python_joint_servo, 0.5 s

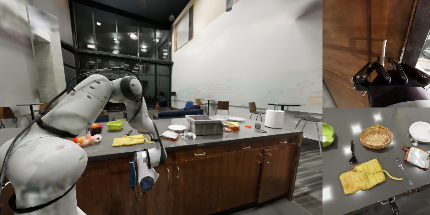R joints 4 42 -12 -139 135 103 -85, 529 64 -99, 74 58 -34, 25 23 94, 34. Camera -83 -387 436, 89 44 -13, 44 -90 -1
arm.servo_j([0.064, 0.732, -0.218, -2.422, 2.359, 1.804, -1.488])
arm.gripper.move(0.034)

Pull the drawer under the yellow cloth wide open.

arm.servo_j([0.075, 0.731, -0.227, -2.421, 2.352, 1.826, -1.460])
arm.gripper.move(0.000)
